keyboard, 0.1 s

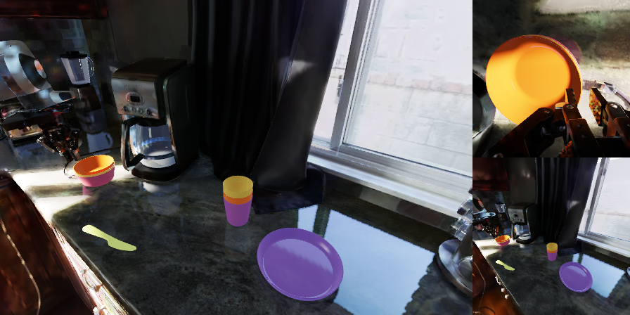R -529 391 718, 21 98 0, -97 21 -8, 21. Camera 480, 0 47 88, 100 -1 0

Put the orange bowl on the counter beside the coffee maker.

> f3
